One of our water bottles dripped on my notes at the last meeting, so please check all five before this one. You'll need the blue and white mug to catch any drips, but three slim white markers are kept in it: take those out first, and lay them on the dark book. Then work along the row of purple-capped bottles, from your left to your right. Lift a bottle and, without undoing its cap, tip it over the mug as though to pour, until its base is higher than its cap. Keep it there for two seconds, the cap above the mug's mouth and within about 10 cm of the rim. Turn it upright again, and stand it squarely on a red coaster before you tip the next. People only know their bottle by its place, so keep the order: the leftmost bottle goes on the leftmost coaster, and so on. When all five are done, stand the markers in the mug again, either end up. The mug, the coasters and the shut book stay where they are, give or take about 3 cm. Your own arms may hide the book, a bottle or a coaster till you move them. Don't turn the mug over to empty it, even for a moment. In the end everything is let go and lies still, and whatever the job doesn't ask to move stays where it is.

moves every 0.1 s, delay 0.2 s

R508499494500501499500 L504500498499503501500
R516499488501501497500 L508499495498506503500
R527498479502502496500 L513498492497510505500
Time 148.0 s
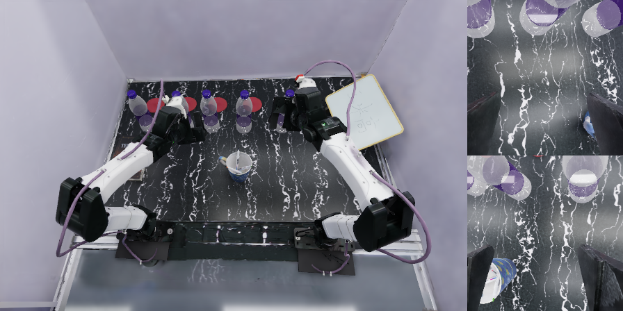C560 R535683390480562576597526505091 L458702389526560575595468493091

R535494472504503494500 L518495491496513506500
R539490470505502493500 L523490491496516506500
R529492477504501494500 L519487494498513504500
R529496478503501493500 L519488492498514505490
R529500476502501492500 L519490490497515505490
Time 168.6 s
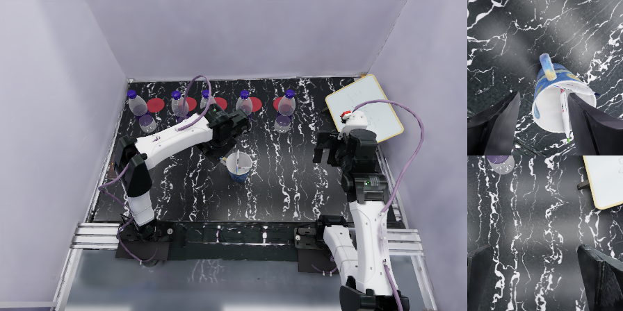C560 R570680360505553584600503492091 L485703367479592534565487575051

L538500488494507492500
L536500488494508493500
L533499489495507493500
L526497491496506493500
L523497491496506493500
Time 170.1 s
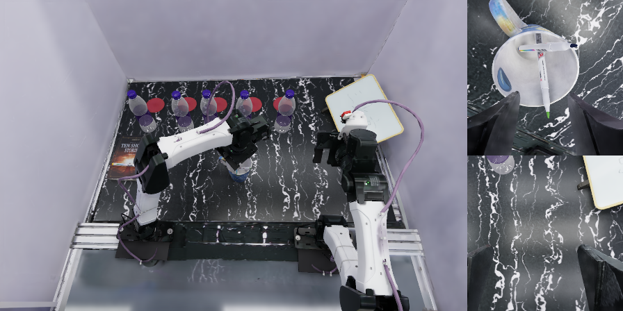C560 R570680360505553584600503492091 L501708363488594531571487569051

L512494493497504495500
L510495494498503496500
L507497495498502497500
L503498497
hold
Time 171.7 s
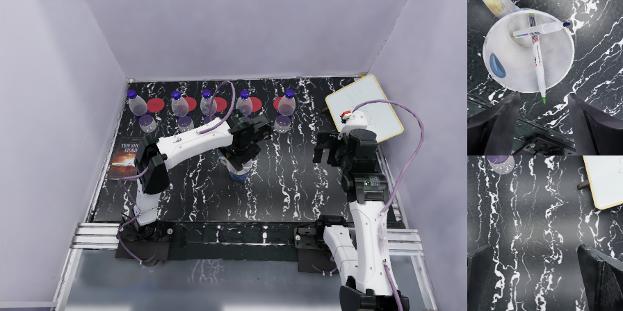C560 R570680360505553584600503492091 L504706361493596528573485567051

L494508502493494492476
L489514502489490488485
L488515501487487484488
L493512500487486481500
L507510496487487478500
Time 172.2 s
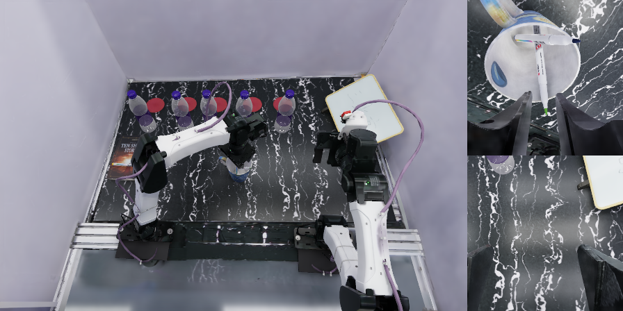C560 R570680360505553584600503492091 L500711363497598520567487573026

L517510494488488479500
L519507493491491483500
L515507494494494487500
L509507496496496491500
L505509496497497494500
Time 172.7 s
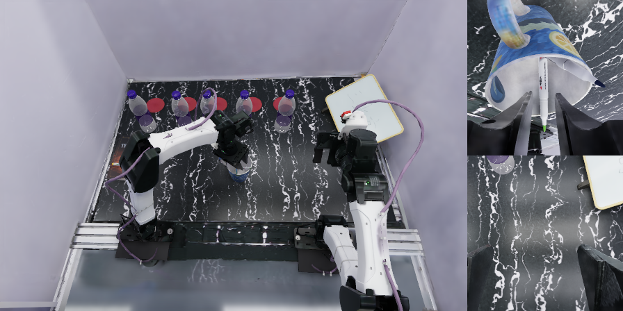C560 R570680360505553584600503492091 L502715363513599509554485583024

L502508498498497496500
L501508499498497497500
L499508498498498497500
L498510498498498498500
L498511497498498499500
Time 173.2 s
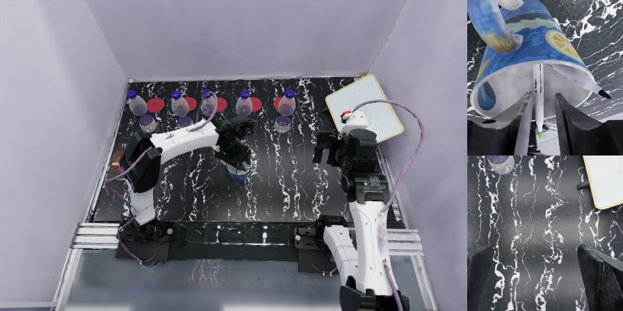C560 R570680360505553584600503492091 L504718364517598509553483583024

L498508497498498499500
L499506497498498499500
L497507496497498499500
L497506496497498499500
L497506496497498499500
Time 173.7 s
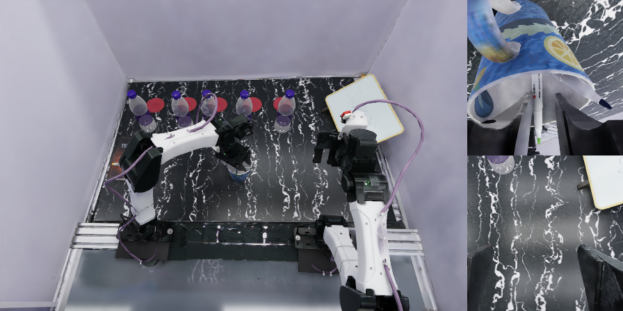C560 R570680360505553584600503492091 L504719364517598509553483583024

L498506495497499499500
L498504496
L499501497
hold
hold
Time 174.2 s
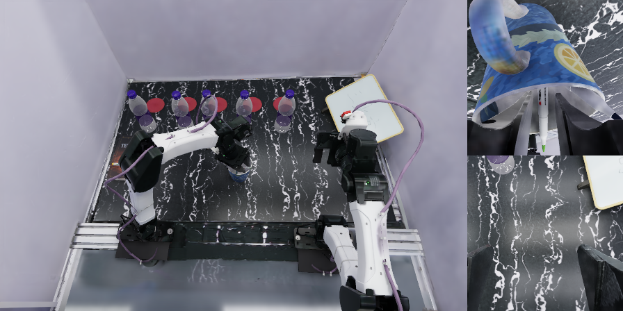C560 R570680360505553584600503492091 L504721363518598507552485584024

hold
L500498500
L500498500
hold
L500498500
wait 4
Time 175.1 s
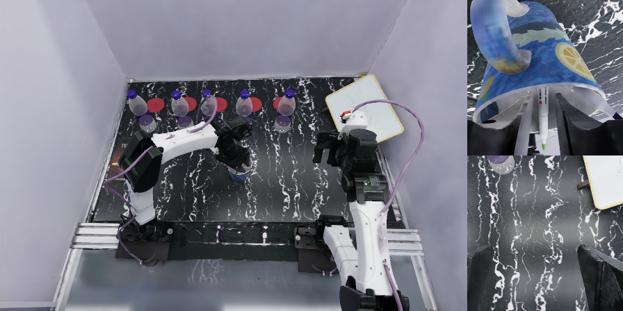C560 R570680360505553584600503492091 L504720363518598507552485584024

hold
L499500500500500501475
L499500500500500501475
L500500500500500501486
L500500500500500501492
L500500500500500501492
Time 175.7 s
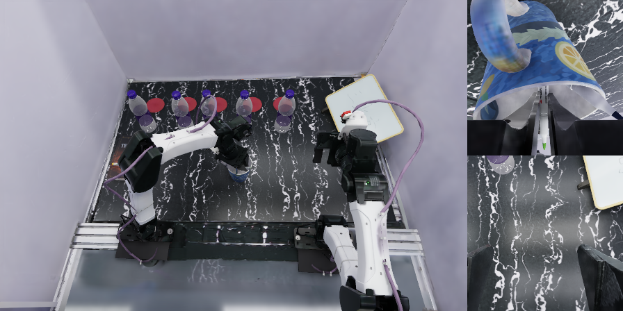C560 R570680360505553584600503492091 L504720363518598507552485584009

L499500501500500500492
L501493499
L502487498
L504476495
L507466495
L507464494
L506467492
L502479493
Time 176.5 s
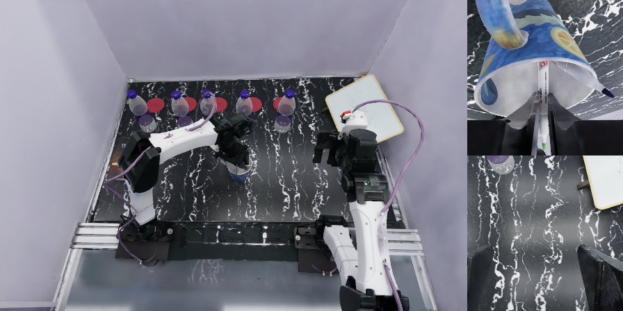C560 R570680360505553584600503492091 L505713363519598507551484585009

L500489495
L499495496
L501496497
L502495498
L503495499
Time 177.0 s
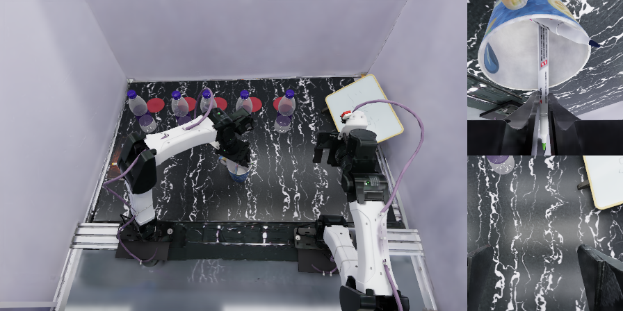C560 R570680360505553584600503492091 L505709361518598506551486585009

L503495499
L502496500
L501498501
hold
hold
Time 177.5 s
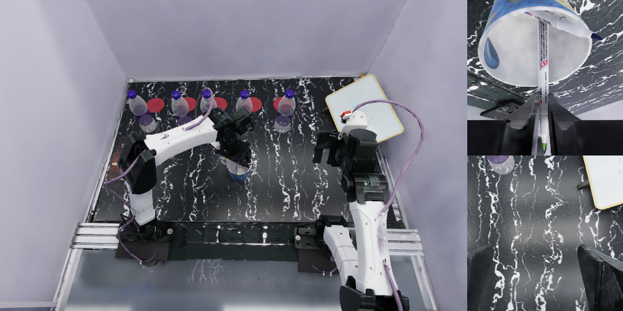C560 R570680360505553584600503492091 L505709361518598506551485585009

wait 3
L502490498501500500492
L503480496502500499492
L505458492504500498492
L505442489505499497492
L499430488506499497492
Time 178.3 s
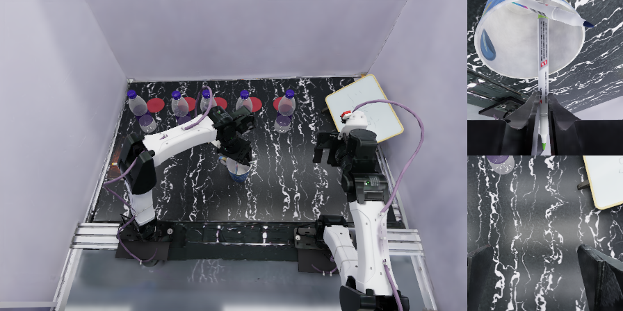C560 R570680360505553584600503492091 L507703361520598509551482584009

L491428488506498498492
L470440493507496502492
L454452498507495505492
L444479504506495509492
L444497510505495509492
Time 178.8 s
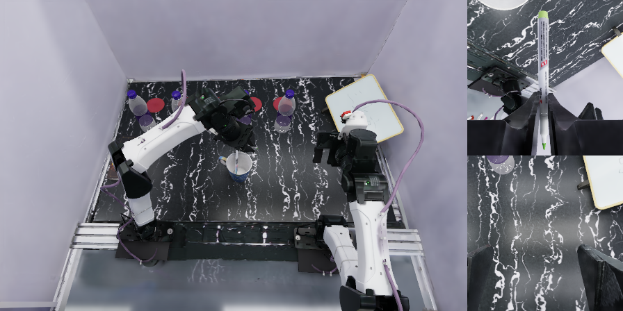C560 R570680360505553584600503492091 L506673358529593521548467581009

L446512517504495510492
L461520514502497510492
L467525514501499510492
L468529515501499510492
L462533517501499511492
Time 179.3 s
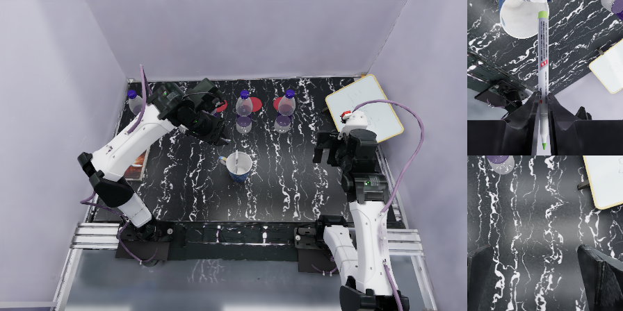C560 R570680360505553584600503492091 L487669361521593529542464583009

L470525518502499508492
L472524518503499507492
L472526518502499508492
L466533519501498509492
L472527518501498508492
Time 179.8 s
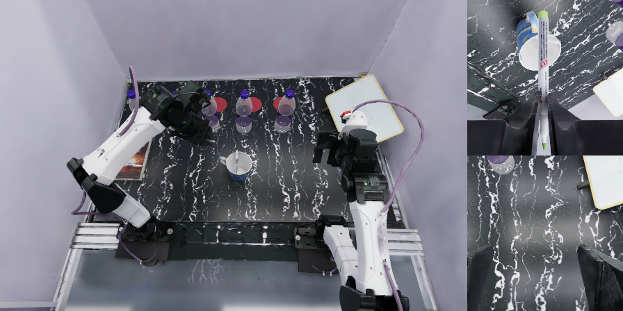C560 R570680360505553584600503492091 L474677364511595530542468585009

L472528518502499509492
L471528518502499510492
L465533518501498511492
L469529517500497510492
L469528516500497511492
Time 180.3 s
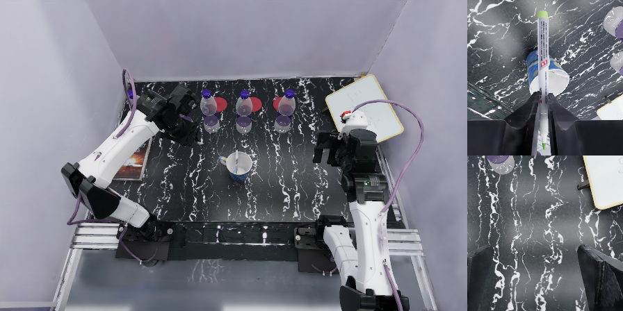C560 R570680360505553584600503492091 L461685369500595531539472587009

L468529516500497512492
L462533516499496513492
L467529514499497512492
L466527513499497513492
L464527513499496514492
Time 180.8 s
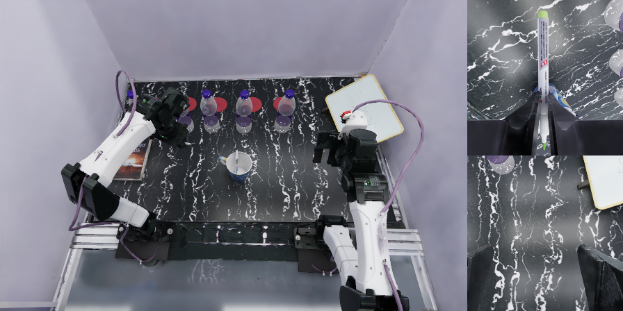C560 R570680360505553584600503492091 L448693373487595529535477591009

L457531513498495515492
L462528511498495514492
L462528511497495515492
L461528511496495516492
L454532511495494518492
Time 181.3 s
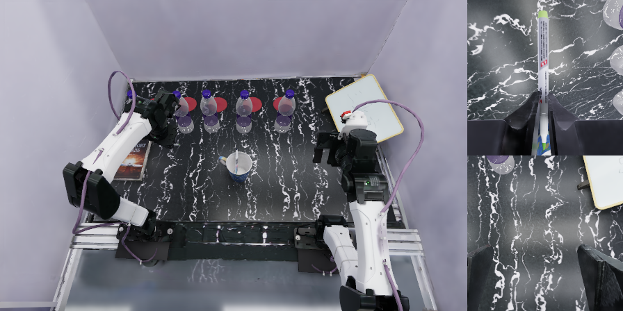C560 R570680360505553584600503492091 L436699377473592528530480593009

L461530508494495515492
L460529507494495516492
L459527507495495516492
L452530507494493518492
L458528505494494515492
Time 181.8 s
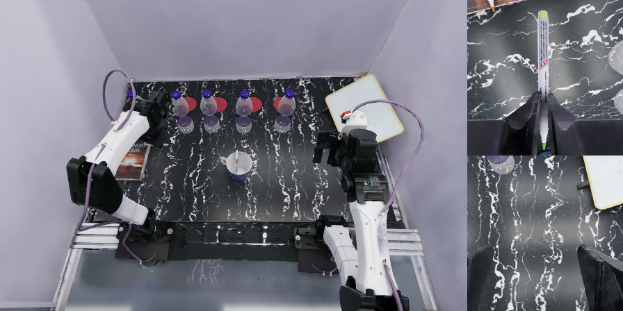C560 R570680360505553584600503492091 L424705380458588523525486596009

L459527505494494515492
L457527505494495515492
L454528504493494516492
L451531504493494516492
L452531504493494516492
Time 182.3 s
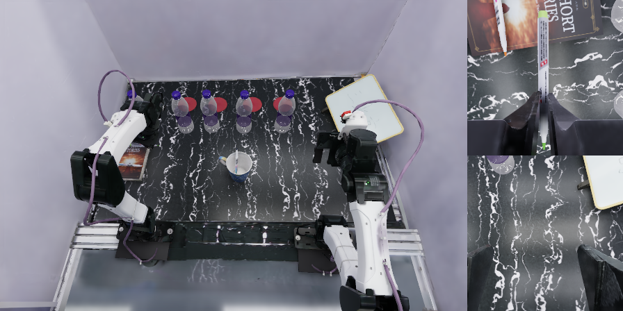C560 R570680360505553584600503492091 L409711383444582515515492598009

L456530504494495514492
L459529504494495513492
L466527503495497511492
L471526501495497510492
L478527499495498508492
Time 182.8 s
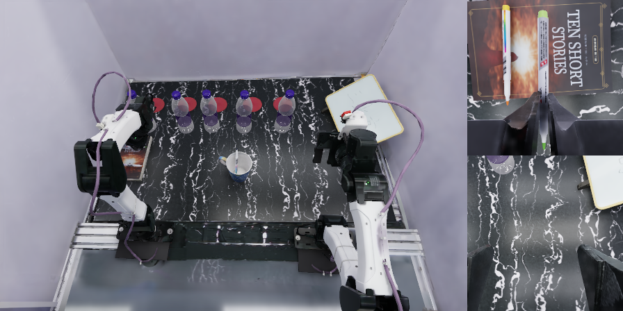C560 R570680360505553584600503492091 L394718386434575508507496600009

L484527498495499507492
L488524496495499505492
L491523494495500505492
L491522494495500504492
L492521492494500504492
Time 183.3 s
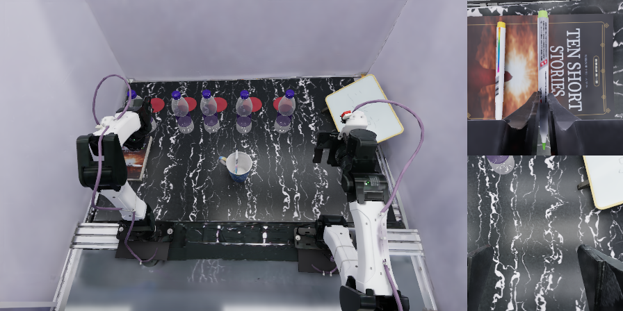C560 R570680360505553584600503492091 L391723387431572507505495600009

L493522492494500504492
L493522492494500504492
L493522491494500503492
L493522491494500503492
L493521492494500503492
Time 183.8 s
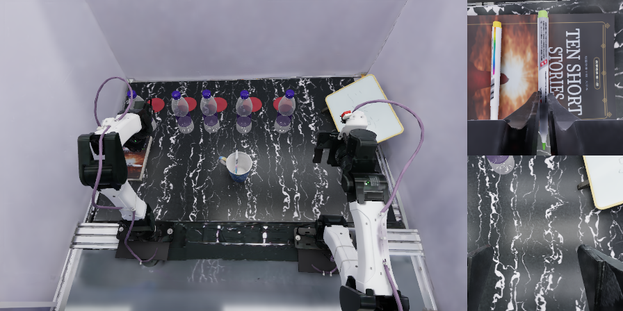C560 R570680360505553584600503492091 L391726387430571507505495600009

L493521491494500503492
L493519491493500503492
L493517490493500503492
L493516490494500503516
L493515490494500503516
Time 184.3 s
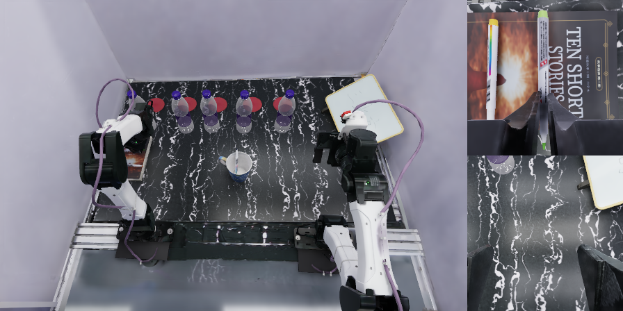C560 R570680360505553584600503492091 L391727388430571508505495600009

L493515490494500503514
L494513491494500503500
L496508495496500502500
L498504497
L499501498
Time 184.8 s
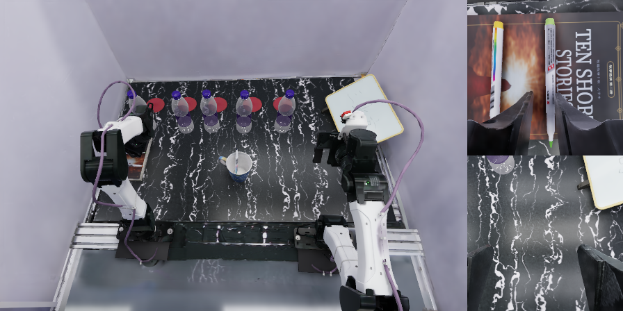C560 R570680360505553584600503492091 L389731386429570505505499600023

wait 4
L500487500
L501475500
L515465499500507500500
L529456501501514499500
L542460501501518499500
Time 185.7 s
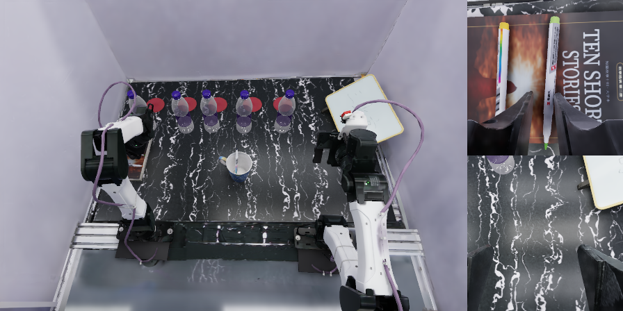C560 R570680360505553584600503492091 L389730384429570502506503600023

L549468500500520498500
L549478498498519498500
L534486497498513498500
L534486497499512497500
L537485497500513496500
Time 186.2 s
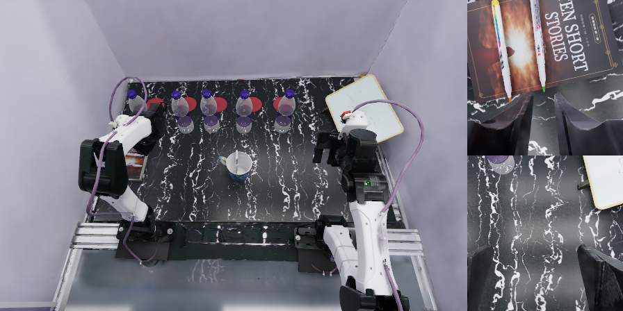C560 R570680360505553584600503492091 L405720383431570519529503596023

L546483496500516495500
L539484498501513495500
L538484497501512495507
L540484497501513494507
L547483496501516494506
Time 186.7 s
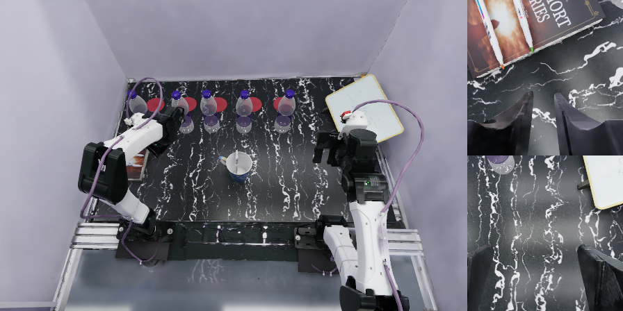C560 R570680360505553584600503492091 L417718382435570529545505589025

L554482495501518493507
L553481494500517493506
L551482493499517494500
L550482492499517494506
L550483490498517494506
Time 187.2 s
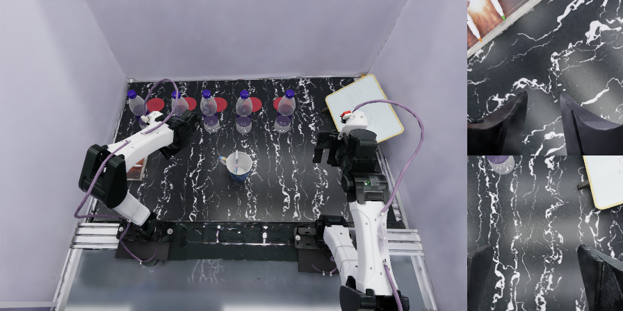C560 R570680360505553584600503492091 L434713380445571543564504577036

L549484489498517495500
L550484489498518495506
L550486488497519496505
L549488487496519497500
L550489487496519497506
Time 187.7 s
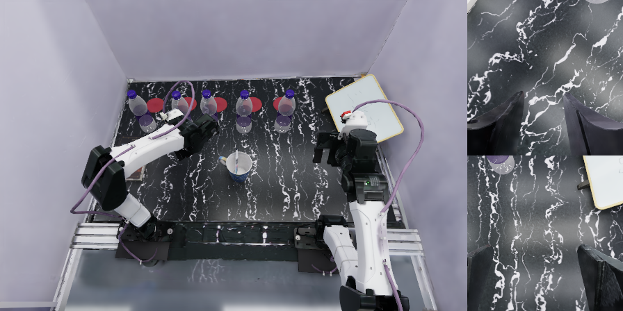C560 R570680360505553584600503492091 L452708376458572555580501560046

L550489486496519498506
L550488486496519498500
L551489486496519498500
L551490485496519498500
L552491485496519498500
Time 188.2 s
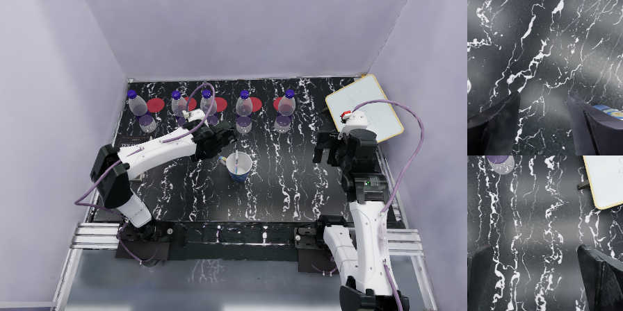C560 R570680360505553584600503492091 L469705372472573563592501540051

L538493488496514498500
L537496491496514499500
L535498494497513499500
L540498494497514499500
L539498494498513497500
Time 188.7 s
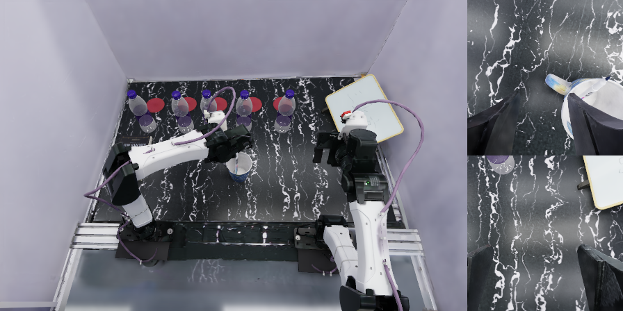C560 R570680360505553584600503492091 L482703369481574565597504523051

L535497495498511496500
L528496496498508495500
L525497499498507496500
L523499500499506496500
L523500501499506496500
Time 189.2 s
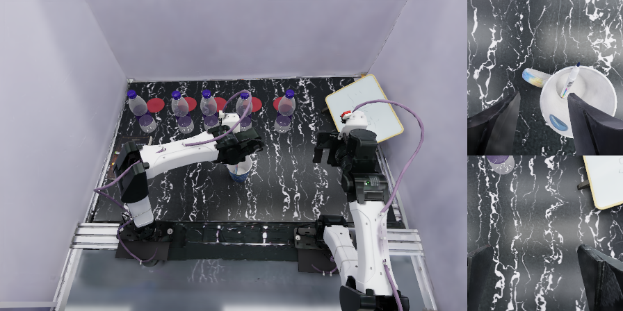C560 R570680360505553584600503492091 L489705368486574566599507512051

L523501501499506496500
L523500501499505495500
L523500501499505495500
L521497501499505495500
L519496500499504494500
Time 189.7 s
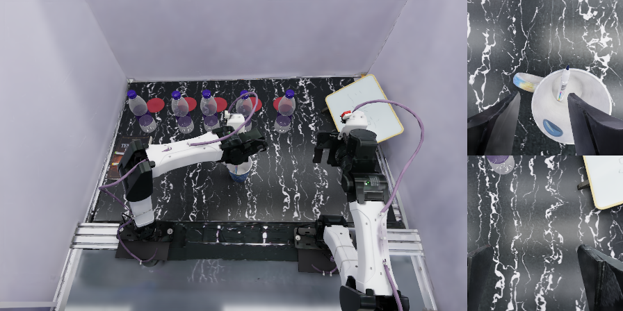C560 R570680360505553584600503492091 L492707369487574567599510508051

L518494499499503494500
L517494498499503494500
L516494497498502494500
L515495497498502494500
L513496497499502495500
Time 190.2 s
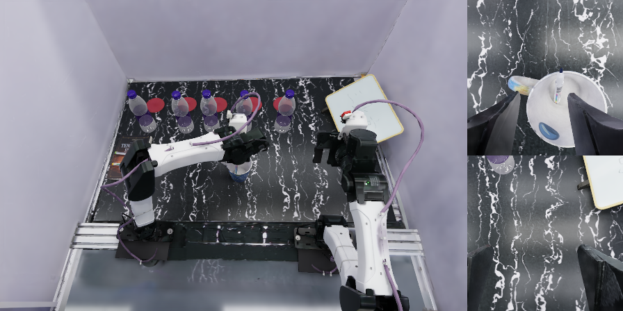C560 R570680360505553584600503492091 L493707370489574567599509507051

L509498497499502497500
L504500498
hold
hold
hold
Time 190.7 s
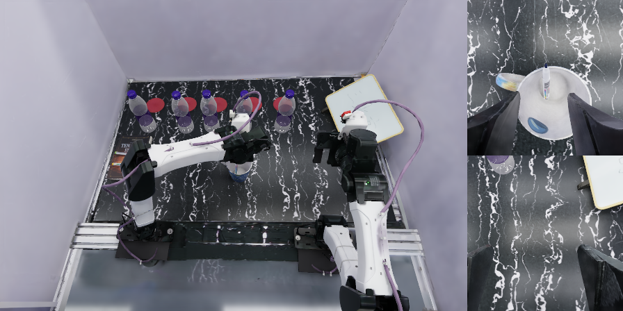C560 R570680360505553584600503492091 L497706369494575566600505504051

hold
L500505501500499500483
L502511501500499499483
L500520503500499500477
L498527504500498500488
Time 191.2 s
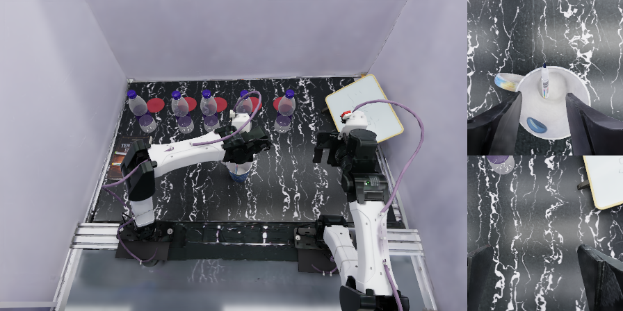C560 R570680360505553584600503492091 L497706369494575566600504504035

L494530503499498502492
L494528503
L495524503
L494521503
L493517502
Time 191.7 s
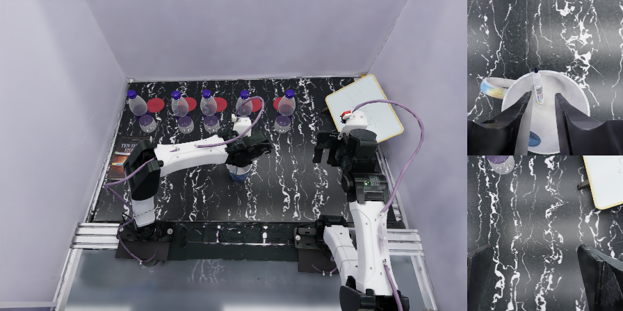C560 R570680360505553584600503492091 L499713370495575566600503504024

L493517502
L493516501
L491518501
L491519501499499503500
L490520501499499503500
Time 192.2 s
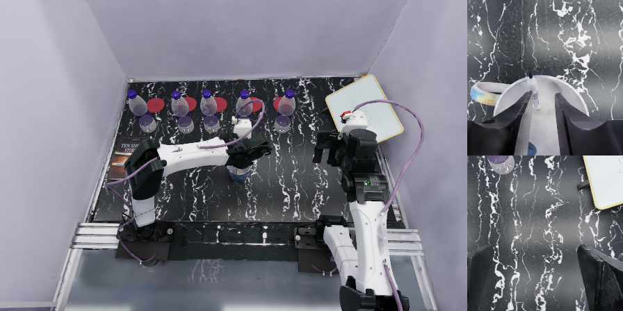C560 R570680360505553584600503492091 L499716370496574567600502504024

L490519500498499503500
L489519499497499503500
L489519497496499504500
L489518496496499504500
L489518495496499504500
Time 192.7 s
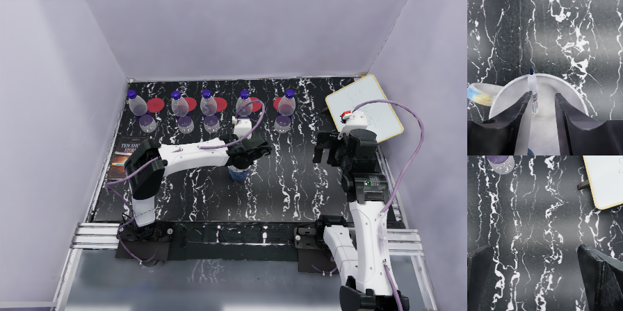C560 R570680360505553584600503492091 L500716372496573569600501504024

L488518495496499504500
L489518495496499504500
L490517493495500504500
L492516491494501504500
L493513491494501503500
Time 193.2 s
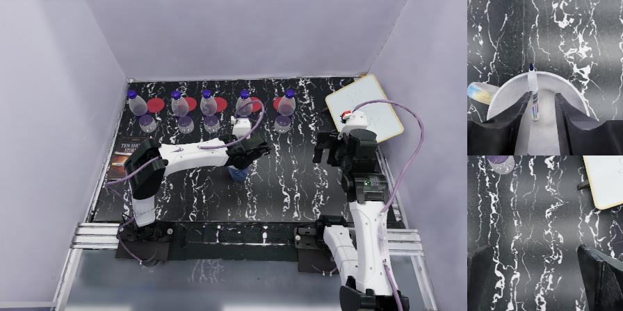C560 R570680360505553584600503492091 L498718373495571570600501506024

L495508494496500503500
L498498500
L500490504503499499500
L501489505504499498500
L502489505504499498500
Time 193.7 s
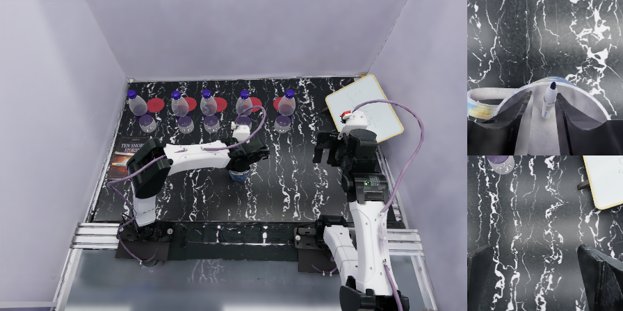C560 R570680360505553584600503492091 L496724369493577564600507504024

L502489505503499498500
L502489505503499498500
L502489505503499498500
L501490504503499498500
L501492503502499498500
L501494502
L502497502
hold
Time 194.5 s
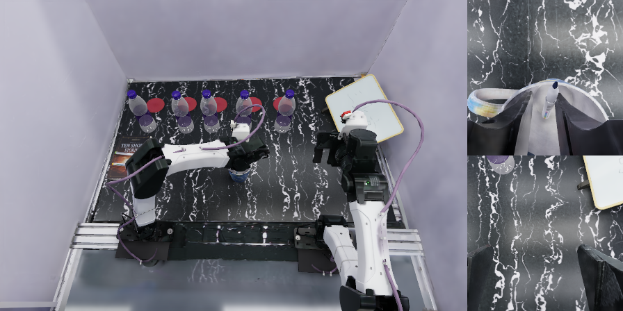C560 R570680360505553584600503492091 L496721371493575566600505505024

hold
L500502499
L500502499
L500502499
L500502499
L500502499
L500502499
L500502499
L500502499
L500502499500500501476
L500502499500500501476
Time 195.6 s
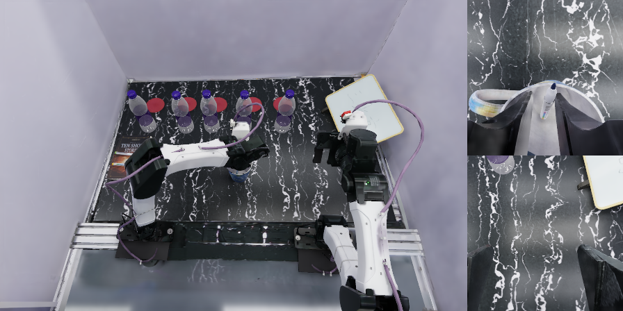C560 R570680360505553584600503492091 L497720371493575566600504505024

L500502499500500501486
L500502500500500501491
L500502500500500500491
L500502500500500500492
L500495502
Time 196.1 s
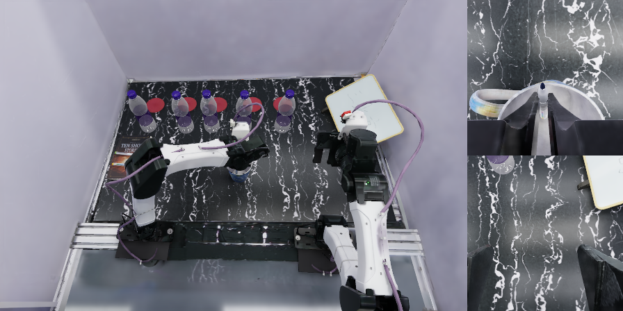C560 R570680360505553584600503492091 L497720371493575566600505505009

L500489504
L501478506
L501469508
L499469508
L496474506
L494486501498502503492
L494494499498502504492
